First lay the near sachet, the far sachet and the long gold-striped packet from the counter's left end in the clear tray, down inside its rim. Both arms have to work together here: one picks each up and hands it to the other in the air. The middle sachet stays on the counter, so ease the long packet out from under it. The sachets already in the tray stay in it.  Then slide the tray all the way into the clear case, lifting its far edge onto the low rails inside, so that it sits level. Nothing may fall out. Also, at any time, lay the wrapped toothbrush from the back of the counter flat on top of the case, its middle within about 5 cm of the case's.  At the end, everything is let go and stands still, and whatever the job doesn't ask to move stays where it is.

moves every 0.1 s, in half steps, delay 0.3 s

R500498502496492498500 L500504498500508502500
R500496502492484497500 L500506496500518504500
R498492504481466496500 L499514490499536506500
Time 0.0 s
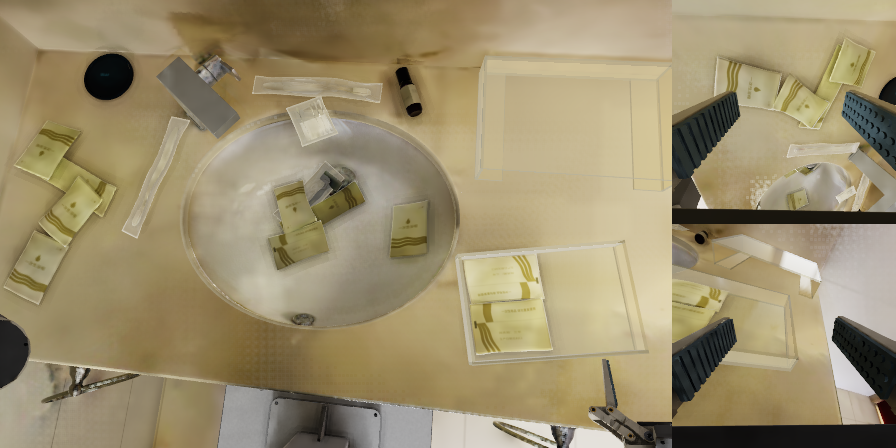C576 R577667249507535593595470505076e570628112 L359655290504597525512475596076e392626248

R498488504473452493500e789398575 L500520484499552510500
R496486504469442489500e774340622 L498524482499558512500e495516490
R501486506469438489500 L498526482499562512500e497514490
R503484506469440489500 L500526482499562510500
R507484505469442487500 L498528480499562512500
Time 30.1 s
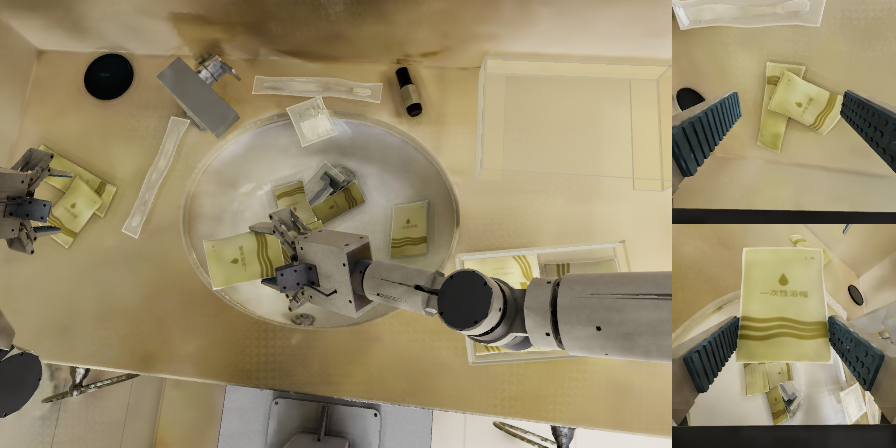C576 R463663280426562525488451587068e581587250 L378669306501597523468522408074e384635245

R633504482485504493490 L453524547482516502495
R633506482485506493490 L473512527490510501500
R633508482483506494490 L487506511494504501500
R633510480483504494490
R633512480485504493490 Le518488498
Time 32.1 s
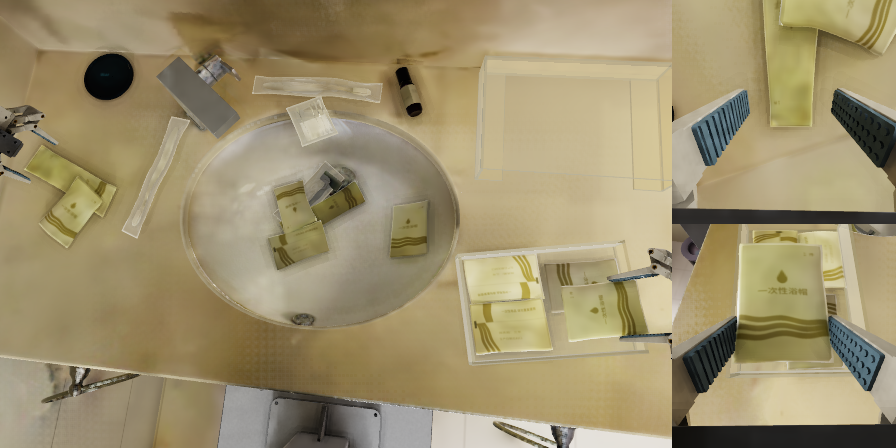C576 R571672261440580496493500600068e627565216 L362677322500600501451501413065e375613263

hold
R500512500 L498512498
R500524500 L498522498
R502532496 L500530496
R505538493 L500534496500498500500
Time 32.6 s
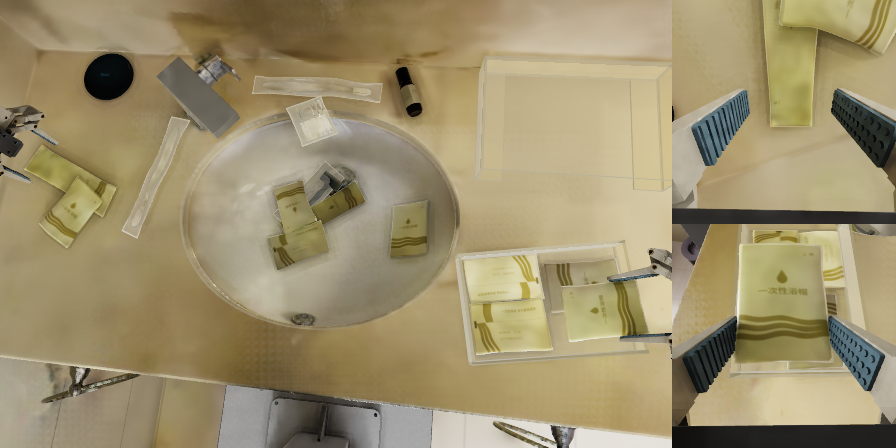C576 R572673261441580496492500600068e627566216 L362678322500600501450501413065e376614263

R507532493 L500528498
R507526493 L500522500
R504514498500502500514 L500512500500498500489
R500502500500502500509 L500504498500498500489
R500500500500500500507 L500500498500500500492
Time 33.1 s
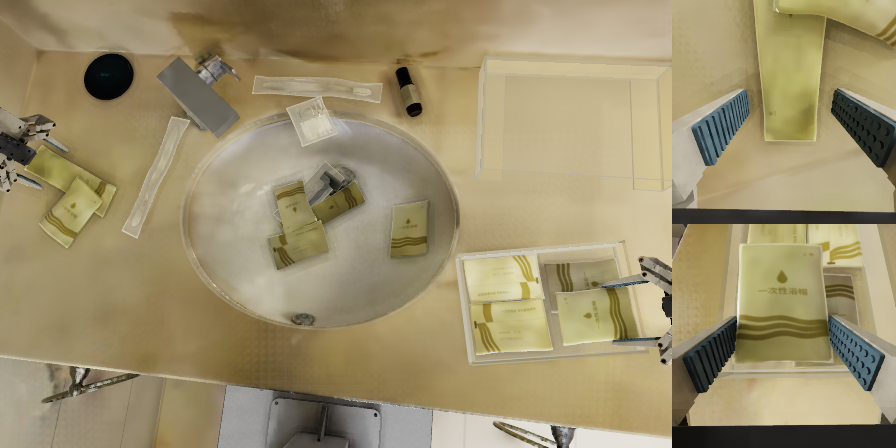C576 R573681260440580496492500600068e627570218 L362684322500600502451501413065e375617262

hold
hold
hold
hold
L500500500500500500490
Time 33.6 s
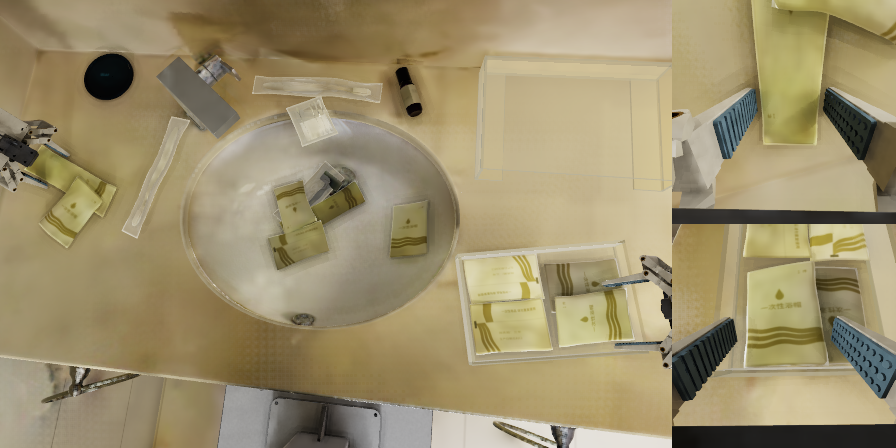C576 R573682260441580496493500600075e627571218 L362685321500600502451502413054e375617261

L500500500500500500490
L500500500500500500492
L500498500
hold
hold
hold
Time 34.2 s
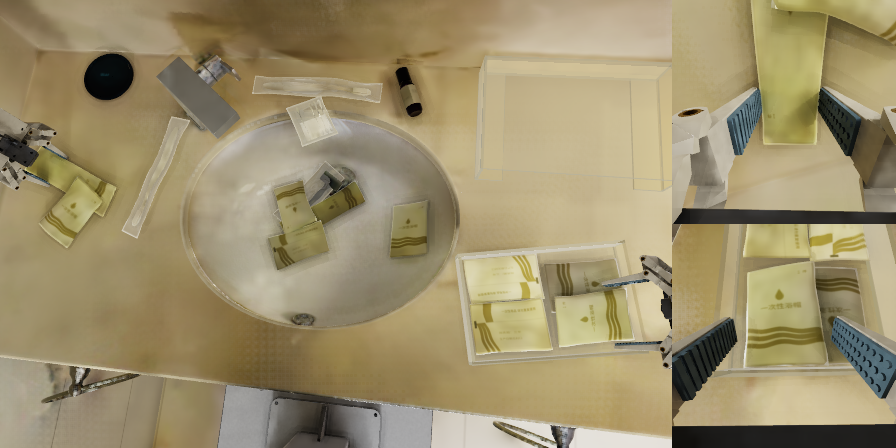C576 R573682260440580496493500600075e627571218 L362685321500600502451501413045e375617261

hold
L500498500
L500496500
L500494502e508490501
L500494502e508488501
L504496500
L505494506502500500487
L509490511504500498487
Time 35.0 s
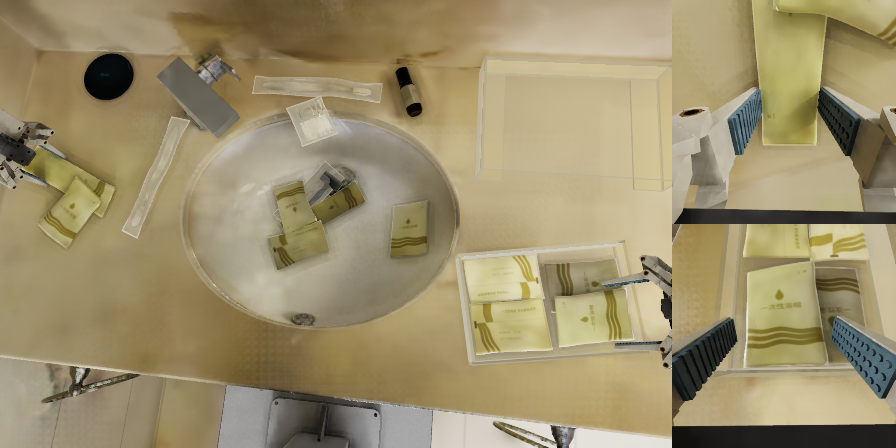C576 R573682260441580496493500600075e627571218 L362684321500600501451501413045e376617261

L511490513519500488489
L511492513532500481489
L509498507527498485489
L507500505519498490490
L502500504510500495490
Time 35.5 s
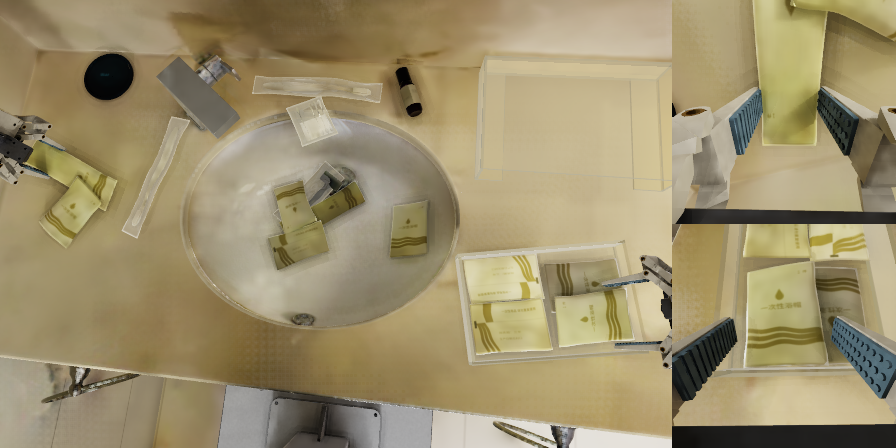C576 R573682260441580496493500600075e627571218 L364682324508598516452518414044e379619259

hold
hold
hold
R500486502 L509500509
R500472502 L518500520
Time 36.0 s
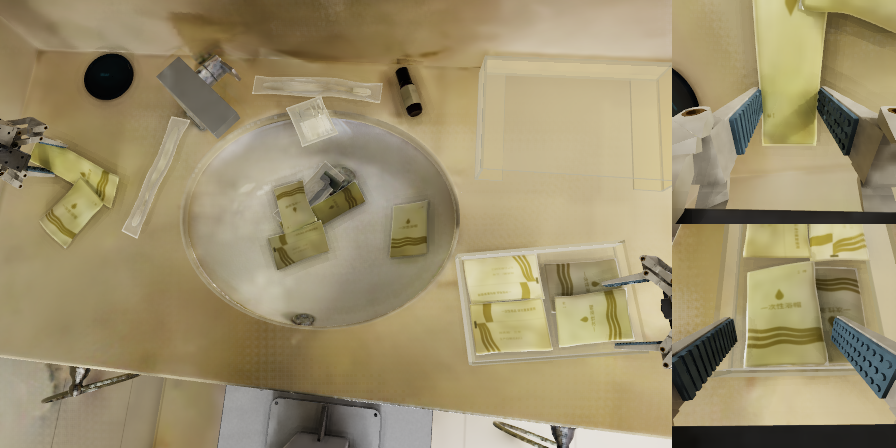C576 R573682260441580496493500600075e627570218 L365682325512596524453527416044e382624255

R473458507502500502500 L523490526
R445448512506500501500 L523480530
R411460515512502503500 L527454505504494500490
R385474518515502505500 L532432477508488501490
R375478515515500505500 L552446442518478502490e593526428
R375478517516500502500 L570462414524470503490
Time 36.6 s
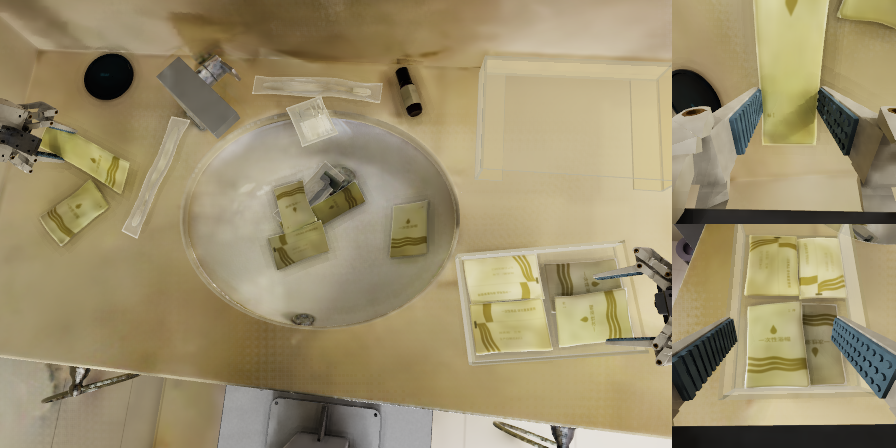C576 R561672262440580501493494600075e626566218 L371676329512596525455528415044e387622253

R375478515514502503500 L578470399523468504490
R375478515515502505500 L576472400523468504490e548576366
R375480513515500505500 L578474399524468503490e501594377
R375480513514500503500 L572476400525468505490
R375482513514500503488 L565480411521472506490
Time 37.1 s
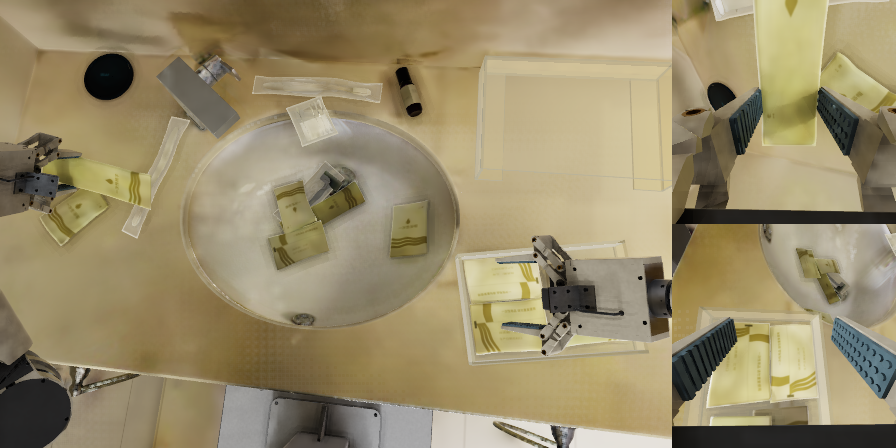C576 R527666268437577514495479598075e618565226 L388664308499589545478544413044e405631229

R373482513515500505488 L558484422519476504490e485538433
R373484513517500504491 L539488448514484503490e482526466
R372484511516500502500 L521494470508490503490
R372484511514500503500 L509498487
R373486513515500505500 L504500496e483510526
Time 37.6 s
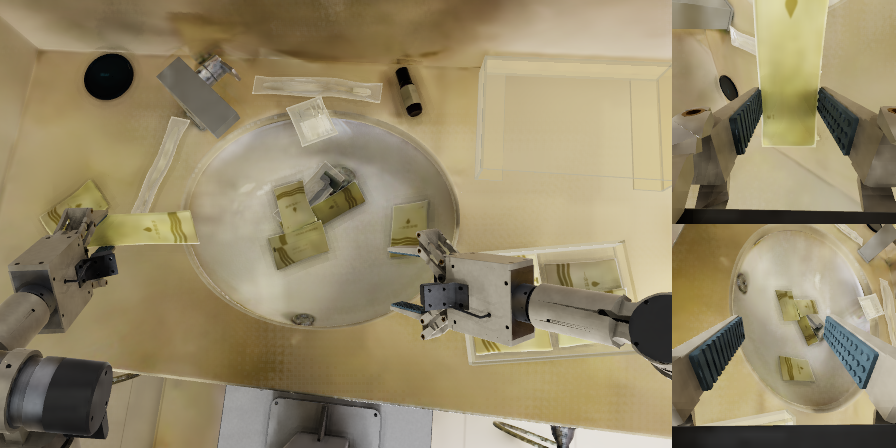C576 R494661273436572526497464593064e599569241 L404659286483579559497560420044e404646207

R372486511515500505500 Le476512537
R370486511514500503500 L498496504
R371486513516500502500
R372486511517500504500 Le481506528
R386490508512500503500 Le474510541
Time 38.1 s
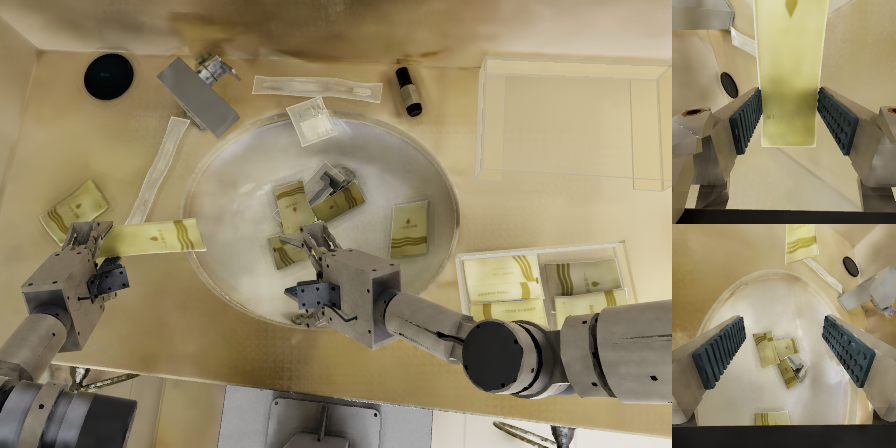C576 R459657277434566537499451587064e570573250 L405659284481578560499561421044e400648209

R400490508510500503500 L496498504
R432492505508500503500
R460496502504500502500
R482500502 Le484504524
Le486502522
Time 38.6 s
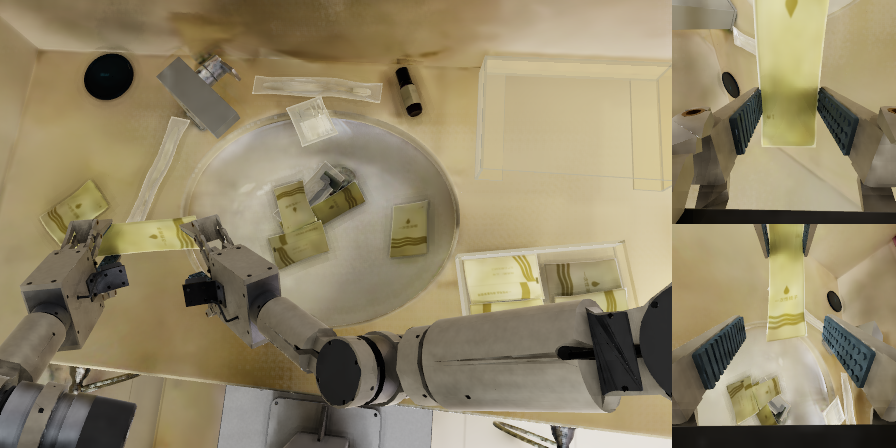C576 R432654281433559545502441580064e545577250 L405659285481577560499561421044e398649213

hold
hold
hold
R496508504
R493514511500500502500
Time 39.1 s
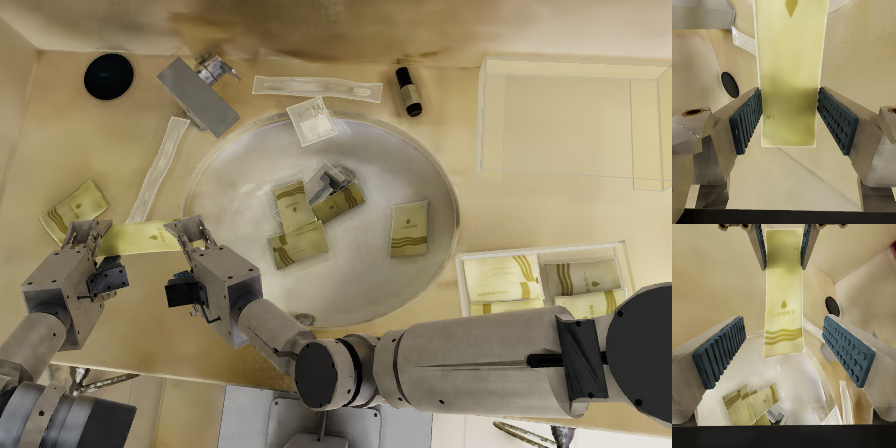C576 R430654281432558545502440580064e541579249 L405659285481578560499561421044e397649215

R486526520500500504500
R481534526501502506500
R480530522
R484526518
R485520514
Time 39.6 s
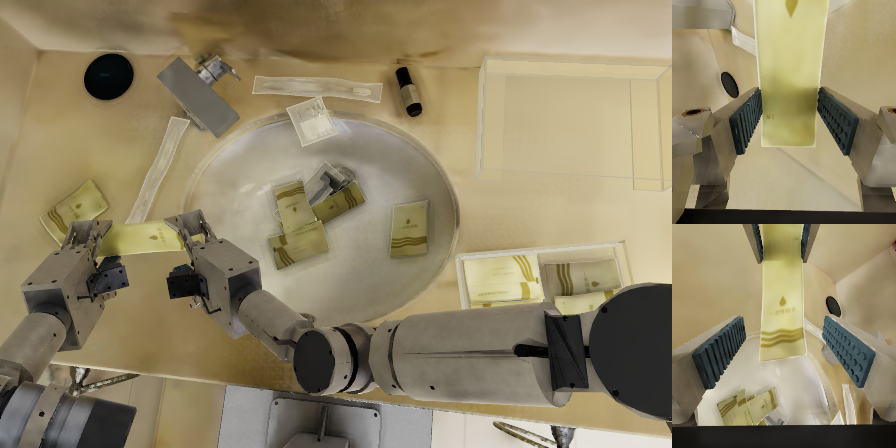C576 R427659285431556546503439579064e540584249 L405659285481578560499561421044e397649215

R487514511
R492506505500500500469
R498502500500500500469e504512500
R500500500500500500478e506512501
R500500500500500500486
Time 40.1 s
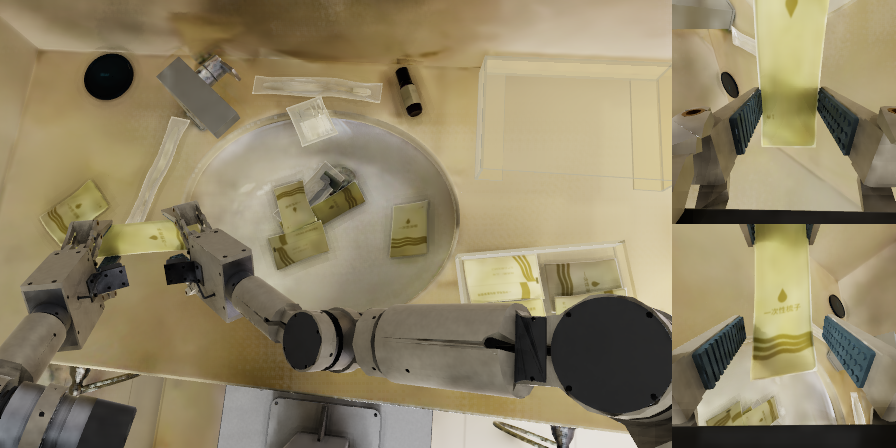C576 R424664289431556546504440580055e538592248 L405659285481578560499561421044e397650215

R500500500500500500486
R500500500500500500486
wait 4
L500500498500502500533
L500500498500502500533
L500500500500498498525
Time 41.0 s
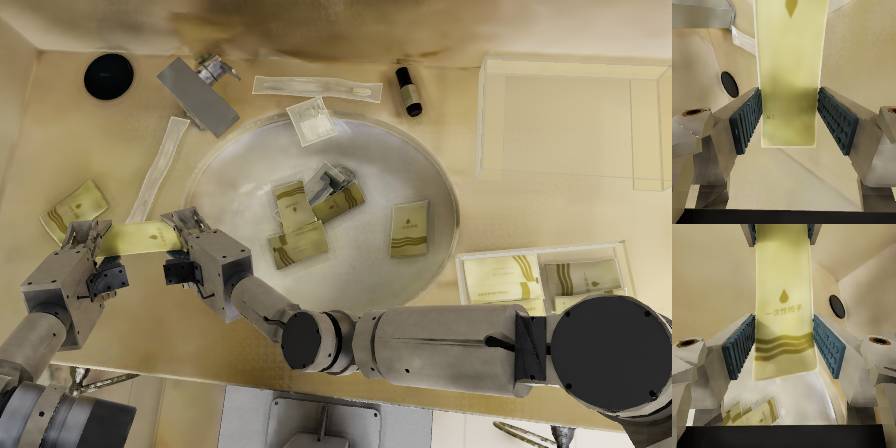C576 R424664289431556546504440580046e538593248 L405659285481578560499561421044e397650215

L500500500500498498508
hold
hold
hold
hold
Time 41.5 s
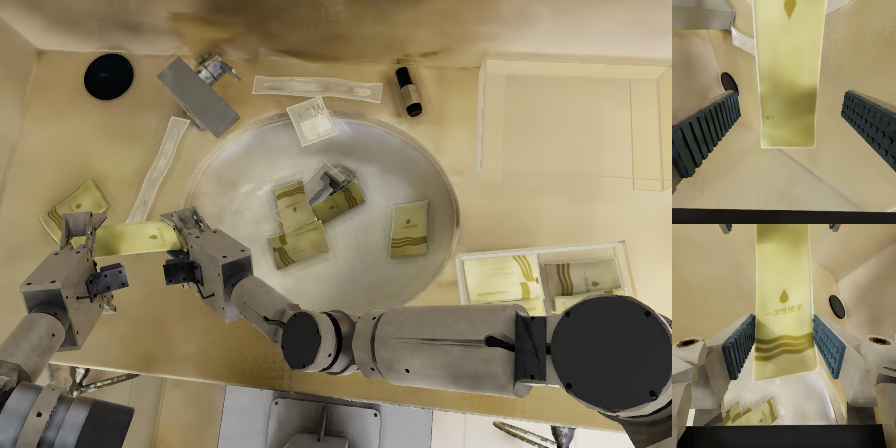C576 R424664289431556546504439579046e541593248 L405659285481578560499561421076e397649216

hold
R514504503 L501490494
R529506505 L505480485
R562506502496500498490 L487470487494498499500
R592506498492500497490 L467462489485496495500
R618500496487500495490 L447478510481494490500
R630496489485500493490 L432496527479494488500
R633494488483500492490 L446500522485494493500
R633494488483500492490 L467498513492496497500
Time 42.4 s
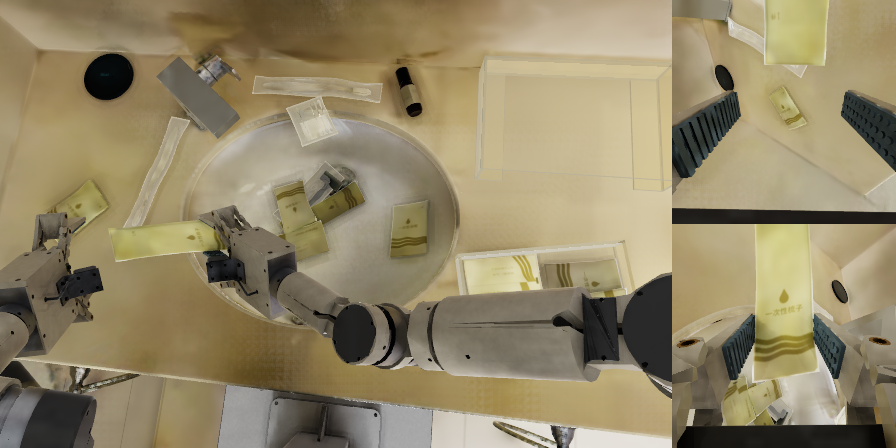C576 R443665288432560542502445583046e556588251 L398653282483584551504552415076e400644222

R635494488485502491490 L487500507e512490499
R635496488483502492490 L498500502e519494486
R633498488483500492490 L502502498
R633500488483500492490
R633502488483500492490
